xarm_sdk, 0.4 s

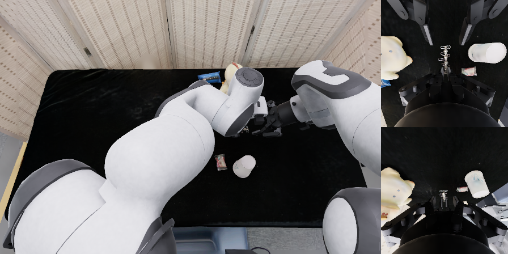R 548 -234 133, -4 66 -75, -100 -6 1, 50. L 544 -148 106, 1 -4 -100, -100 -7 0, 10. Camera 225 -7 843, 40 2 -92, 3 -100 -1
right.set_servo_cartesian([547.7, -234.4, 132.9, 179.6, 41.5, -86.9])
right.set_gripper_position(500)
left.set_servo_cartesian([544.2, -148.1, 106.1, -179.8, -2.1, -86.3])
left.set_gripper_position(103)

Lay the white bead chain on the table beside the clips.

right.set_servo_cartesian([548.3, -219.3, 116.7, 179.6, 41.3, -86.9])
left.set_servo_cartesian([544.3, -148.5, 105.7, -179.8, -2.1, -86.3])
left.set_gripper_position(2)
